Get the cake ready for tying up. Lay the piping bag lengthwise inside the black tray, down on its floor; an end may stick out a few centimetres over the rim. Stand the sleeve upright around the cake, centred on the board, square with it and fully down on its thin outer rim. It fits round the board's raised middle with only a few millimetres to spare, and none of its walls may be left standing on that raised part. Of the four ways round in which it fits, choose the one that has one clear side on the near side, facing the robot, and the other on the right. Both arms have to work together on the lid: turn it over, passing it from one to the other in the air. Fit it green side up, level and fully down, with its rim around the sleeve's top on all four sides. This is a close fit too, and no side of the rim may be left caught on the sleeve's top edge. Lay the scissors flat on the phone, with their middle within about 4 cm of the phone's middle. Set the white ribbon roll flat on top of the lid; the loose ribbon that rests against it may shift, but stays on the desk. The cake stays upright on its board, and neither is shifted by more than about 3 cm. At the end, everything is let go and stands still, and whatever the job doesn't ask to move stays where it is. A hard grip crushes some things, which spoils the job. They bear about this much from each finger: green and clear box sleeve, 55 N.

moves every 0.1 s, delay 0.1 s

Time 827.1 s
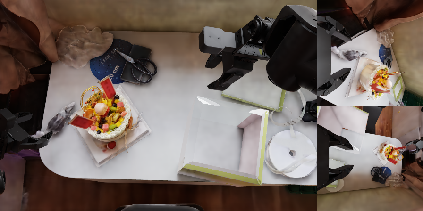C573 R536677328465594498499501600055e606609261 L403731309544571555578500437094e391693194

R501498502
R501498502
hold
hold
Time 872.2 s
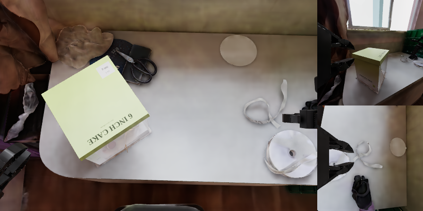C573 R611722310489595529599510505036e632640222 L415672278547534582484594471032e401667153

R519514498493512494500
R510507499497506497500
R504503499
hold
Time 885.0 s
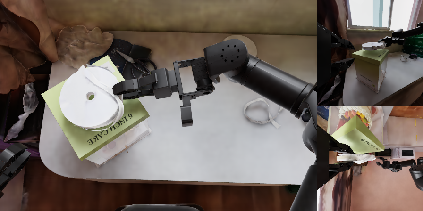C573 R468672314402510483490400499024e588640281 L415673278547534581484594470032e401667153

R501514504501501496490
R500510501500500497490
R501504500
R501502502
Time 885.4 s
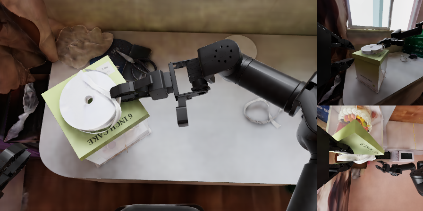C573 R467677314403514482486401498024e585641282 L415673278547534581484594470032e401667153

R501501502
hold
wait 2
R501500501500501500514
R501500501500501500505
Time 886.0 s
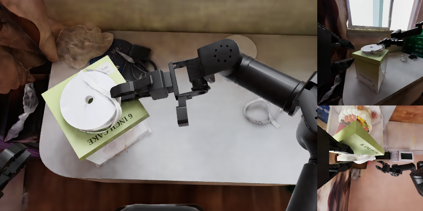C573 R467677314403515482486401498024e585641282 L415673278547534581484594470032e401667153

hold
hold
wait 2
R499501500501500496500
R498501499502500493500
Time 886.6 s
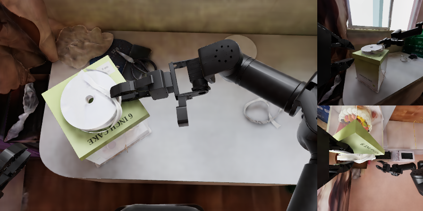C573 R467677314403515483485401498028e585640282 L415673278547534581484594470032e401667153

R496500499503500488512
R495498498503499483512
R494499497505499481517
R493500497505499481512
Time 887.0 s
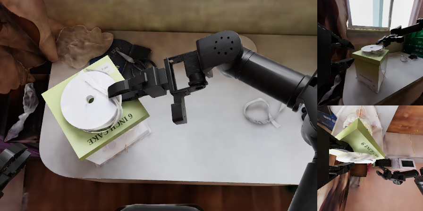C573 R466678315408536484464407495038e583632282 L415673278547534581484594470032e401667153

R493501497505499480515
R493502498505500480511
R494503500505500480514
R495504498505499480510
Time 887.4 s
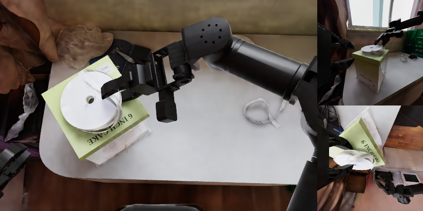C573 R464680314424563486438422490054e576620282 L415673278547534581484594470032e401667153

R497504500505500481513
R500504502505500482510
R506502503503500488508e490496500
R510500503501500495500e503503501
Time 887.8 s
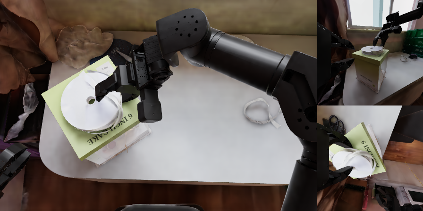C573 R465682313444582490419443486068e567613282 L415673278547534581484594470032e401667153

R520495506500501501500
R529490506500500503500
R536483508498500507500
R538480507497500510500
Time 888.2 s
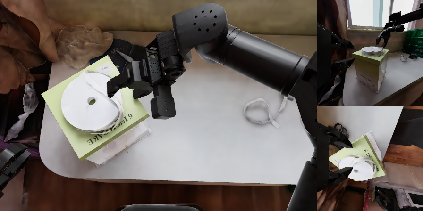C573 R475680316443582490419443486070e574613281 L415673278547534581484594470032e401667153

R532483508498500509500
R522487505499500507500
R509492502499500504500
R502497501
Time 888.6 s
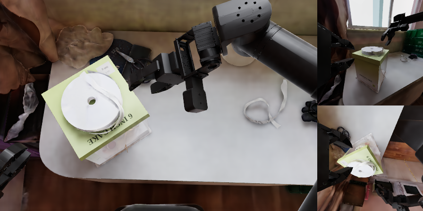C573 R487674318435575489426434487070e584615278 L415673278547534581484594470032e401667153

R498499499
R498499499
R498498499
R498498499
hold
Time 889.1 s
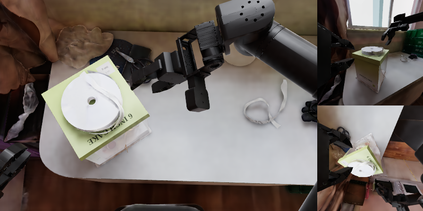C573 R487673318435575488426434488070e585615278 L415673278547534581484594470032e401667153

hold
hold
hold
hold
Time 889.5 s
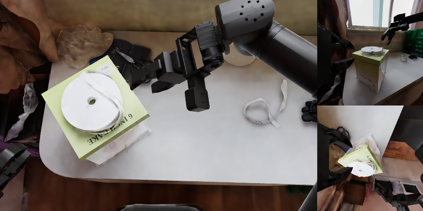C573 R487673318434575488426433488070e585615278 L415673278547534581484594470032e401667153

hold
hold
hold
hold
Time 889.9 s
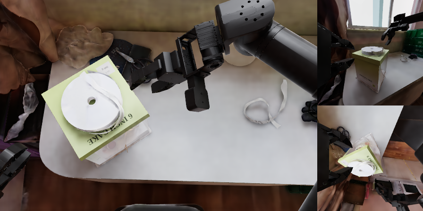C573 R487673318434575488427433488070e585615278 L415673278547534581484594470032e401667153

hold
hold
hold
hold
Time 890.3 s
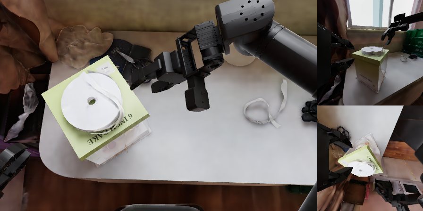C573 R487673318434575488427433488070e585615278 L415673278547534581484594470032e401667153

done
